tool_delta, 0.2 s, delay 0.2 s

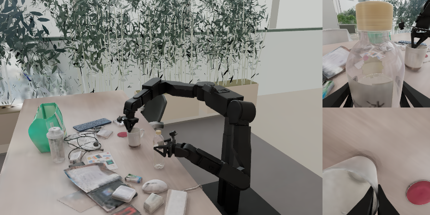R -209 787 1715, -9 99 -12, -78 0 63, 6. L -20 756 1444, -95 0 32, 32 1 95, 61. Base. Camera 887, 0 34 94, 100 0 0

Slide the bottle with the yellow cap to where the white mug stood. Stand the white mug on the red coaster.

R505502482500501501494 L500500500500500500489 B500500500
